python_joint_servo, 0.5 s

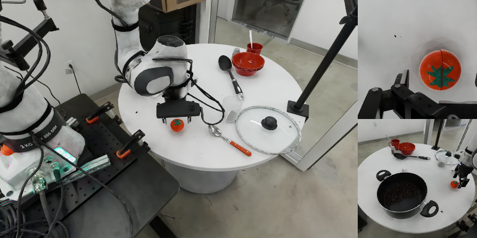R joints -19 33 -1 -150 -7 185 -58, 371 -114 43, 1 1 -100, -72 69 0, 88. Camera 58 -464 602, 45 48 -75, 70 -71 -4
arm.servo_j([-0.333, 0.584, -0.009, -2.624, -0.131, 3.223, -1.016])
arm.gripper.move(0.088)

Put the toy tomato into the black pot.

arm.servo_j([-0.289, 0.665, -0.039, -2.578, -0.116, 3.257, -1.003])
